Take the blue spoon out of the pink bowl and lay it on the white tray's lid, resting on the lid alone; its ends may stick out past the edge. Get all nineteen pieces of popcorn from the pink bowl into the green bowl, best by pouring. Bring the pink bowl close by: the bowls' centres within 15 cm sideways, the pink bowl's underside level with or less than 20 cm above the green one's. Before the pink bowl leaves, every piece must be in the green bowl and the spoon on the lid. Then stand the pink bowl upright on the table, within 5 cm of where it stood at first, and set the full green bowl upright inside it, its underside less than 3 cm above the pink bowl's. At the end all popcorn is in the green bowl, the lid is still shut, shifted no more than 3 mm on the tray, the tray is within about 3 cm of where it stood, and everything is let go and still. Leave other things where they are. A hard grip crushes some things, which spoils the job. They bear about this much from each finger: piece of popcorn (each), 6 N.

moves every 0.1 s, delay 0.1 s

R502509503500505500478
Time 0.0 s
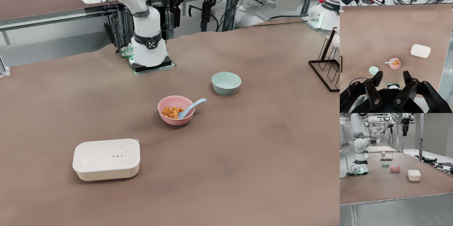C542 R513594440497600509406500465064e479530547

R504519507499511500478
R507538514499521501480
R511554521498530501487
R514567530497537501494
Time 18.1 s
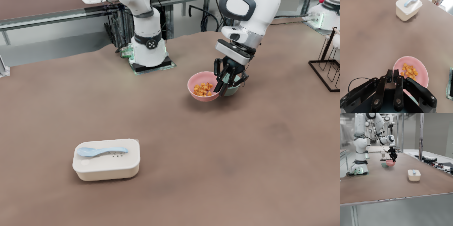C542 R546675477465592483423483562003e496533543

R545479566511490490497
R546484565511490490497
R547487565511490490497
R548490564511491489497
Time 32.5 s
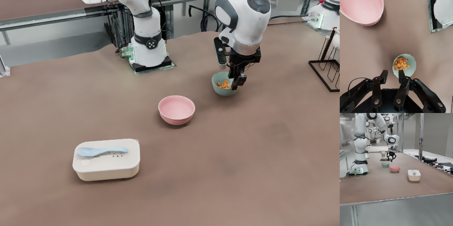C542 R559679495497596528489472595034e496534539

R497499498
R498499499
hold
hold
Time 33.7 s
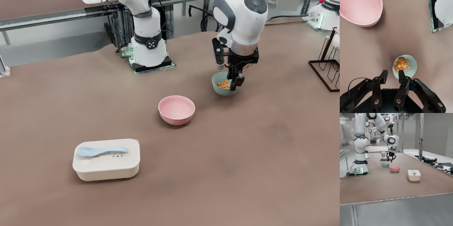C542 R558681496497596527490473596034e495534539

R502526506
R503520503
R503514501
R504509500501500500489
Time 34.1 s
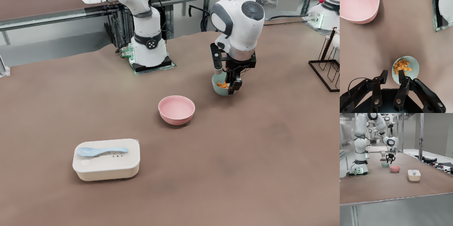C542 R557687498497596527490473596034e497536537

R504506500501500500489
R504505500501499500482
R504505500501499500488
R504505500501499500484
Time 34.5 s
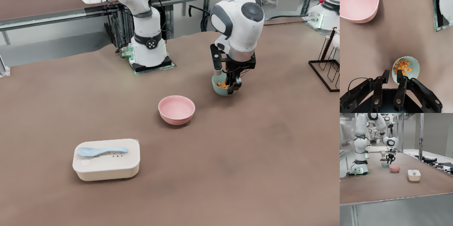C542 R557687498497596527490473596021e498536536

R504504499500500500489
R504504499500500500488
R504502498500500500492
R503501498500500500494
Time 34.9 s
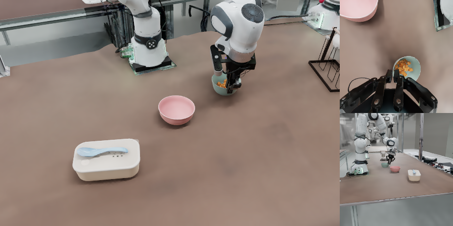C542 R558688498497596527490472596004e498536536

R502500498
R500498499
R499495499
R496487497501499500497
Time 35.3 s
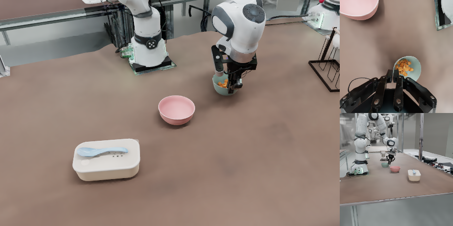C542 R559689498497596527490473596003e498537535

R493479495501497500497
R481469486501492501497
R469460479501487501497
R455454468501482501497
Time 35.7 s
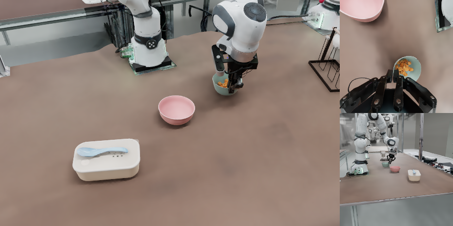C542 R558686495496596527487473595003e497536536

R446452461501479500497
R440456457501476500497
R437461456501475500497
R437471456502473501497
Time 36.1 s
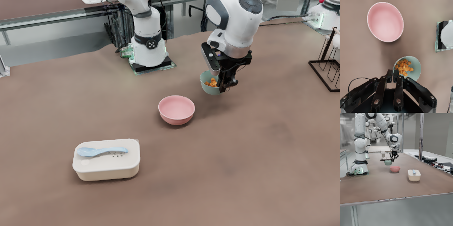C542 R544675481491596525468474591003e492534538

R437479457502472501497
R439487458502473501497
R441492458502473501497
R450496466503477501497
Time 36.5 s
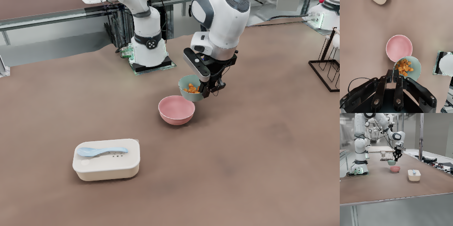C542 R527670466485597520445475580003e488533538

R460497472503481501497
R475498484503488501497
R487497493503492501497
R494497499503496501497
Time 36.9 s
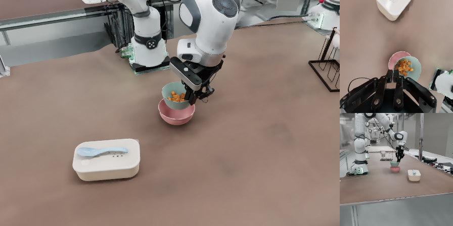C542 R516670457481597518433474570003e487534535

R495496502502497501497
R495495503502498501497
R495495504502498501497
R495495504
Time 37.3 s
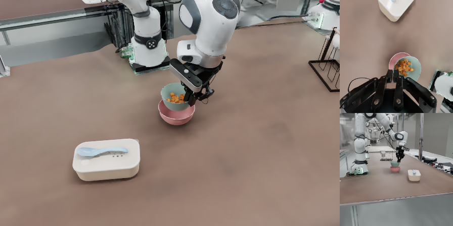C542 R516670457481596518432473568003e487534534

R496496503
R497497502
R499497501
R500498501
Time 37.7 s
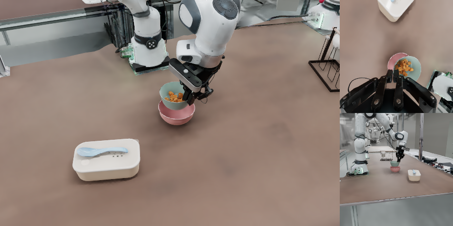C542 R515670457480596520431472567003e487534534

R500498501
R500498501
hold
hold
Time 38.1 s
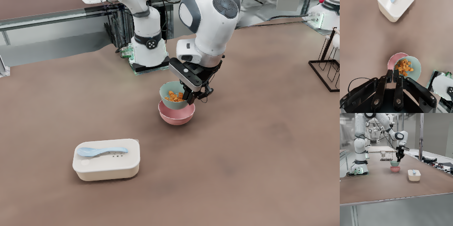C542 R515669457480596519431472567003e487534534

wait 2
R499501502
R499501502
R499501502
R499507501500500499497
R499513500499500498497
R499523498498500497497
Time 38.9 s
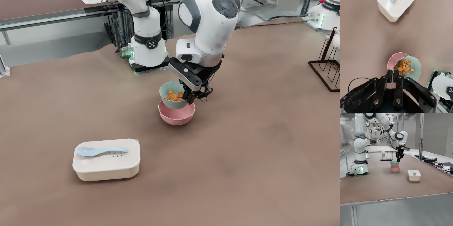C542 R514669458480596520431472567003e487534534

R501533496496500496497
R502537495496500495497
R503539495496500496497
R503532494497500497497
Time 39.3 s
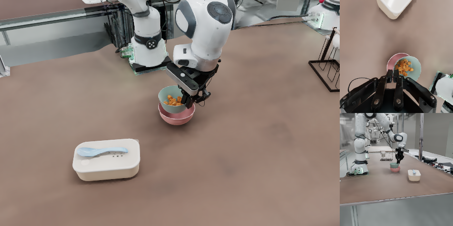C542 R514676458482597518431474567003e487535533

R503525494497500497497
R503516493498500498497
R503510493
R502507493
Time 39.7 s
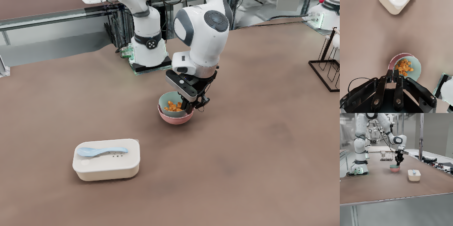C542 R514682459483597517430476567003e488536530

R502507492
R502507492
R502506494
R501505496
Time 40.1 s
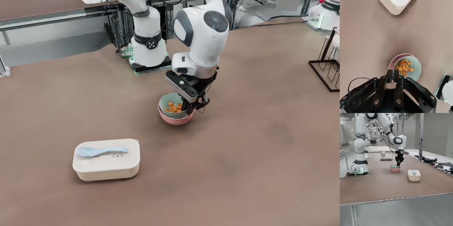C542 R514682458484597516430477568003e488536530

R501503498
R502501499
R502499499
R502499499
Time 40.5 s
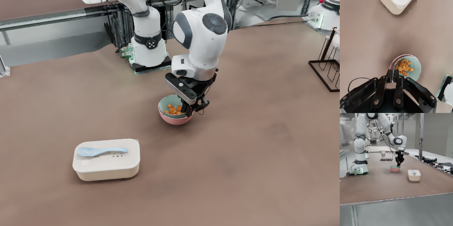C542 R514684457484598516430478568003e488537529

R502499499
R502499499
R502499500
hold
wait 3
